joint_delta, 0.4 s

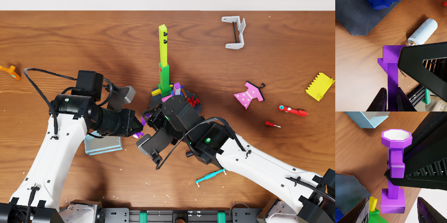R joints 51 88 54 -7 -7 -93, 271 87 163, 40 64 -65, 39 52 76, 44. L joints -6 80 57 -59 39 0, 245 119 167, 6 -63 -78, -18 -77 61, 8. Camera 29 36 909, 33 0 -94, 0 -100 0

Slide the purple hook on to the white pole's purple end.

R504522508511506515501 L500500500500500500492
